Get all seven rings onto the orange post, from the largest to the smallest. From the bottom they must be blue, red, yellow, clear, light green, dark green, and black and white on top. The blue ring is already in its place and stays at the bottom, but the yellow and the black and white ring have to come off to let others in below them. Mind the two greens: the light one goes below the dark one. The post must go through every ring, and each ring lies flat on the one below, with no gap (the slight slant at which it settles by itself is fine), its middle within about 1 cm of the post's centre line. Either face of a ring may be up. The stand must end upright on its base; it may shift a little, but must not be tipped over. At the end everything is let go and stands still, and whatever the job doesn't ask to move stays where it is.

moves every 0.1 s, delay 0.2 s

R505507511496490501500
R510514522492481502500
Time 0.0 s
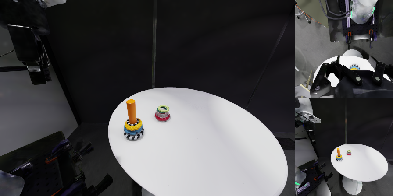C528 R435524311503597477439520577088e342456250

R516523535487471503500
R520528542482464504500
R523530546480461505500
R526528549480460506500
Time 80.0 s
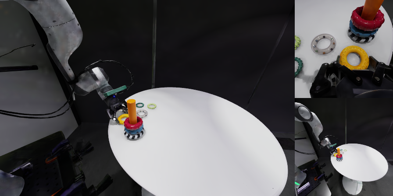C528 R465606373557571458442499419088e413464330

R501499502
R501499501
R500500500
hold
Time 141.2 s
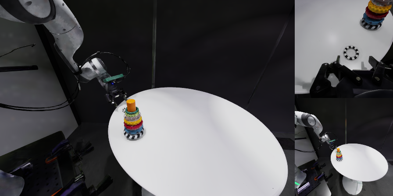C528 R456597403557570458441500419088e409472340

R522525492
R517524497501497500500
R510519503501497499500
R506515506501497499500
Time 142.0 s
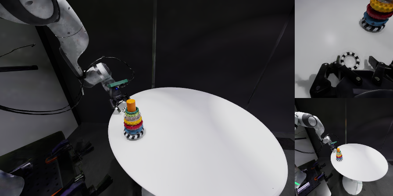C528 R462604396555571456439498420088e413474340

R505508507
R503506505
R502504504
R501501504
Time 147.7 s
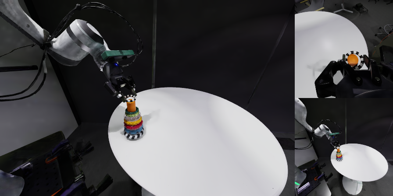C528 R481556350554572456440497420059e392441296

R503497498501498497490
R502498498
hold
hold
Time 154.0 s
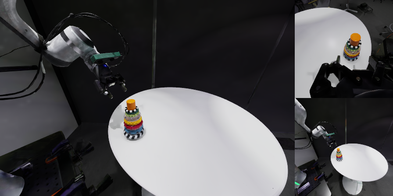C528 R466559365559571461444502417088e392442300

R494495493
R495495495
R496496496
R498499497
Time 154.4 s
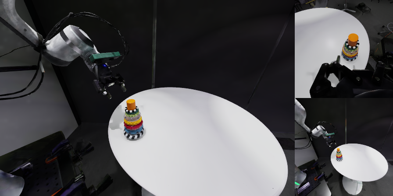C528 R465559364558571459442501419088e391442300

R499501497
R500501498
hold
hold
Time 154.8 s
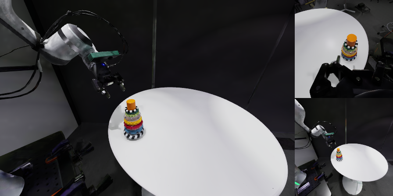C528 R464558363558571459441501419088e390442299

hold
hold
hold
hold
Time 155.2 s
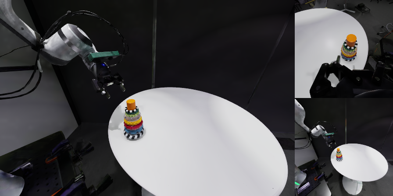C528 R464558363558571459442500419088e390442299

hold
hold
hold
hold
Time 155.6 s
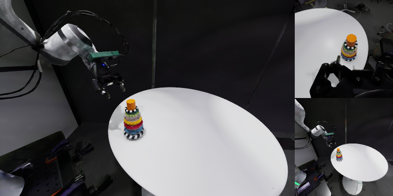C528 R464558363558571459442500419088e390442299

hold
hold
hold
hold
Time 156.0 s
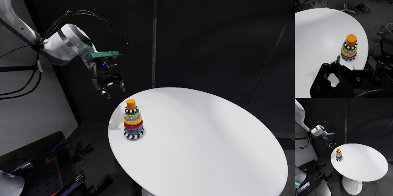C528 R464558363558571459442500419088e390442299

hold
hold
hold
hold
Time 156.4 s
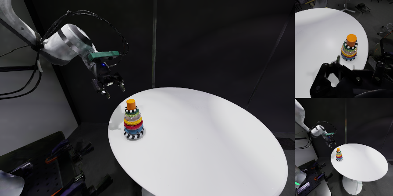C528 R464558363558571459442500419088e390442299

done
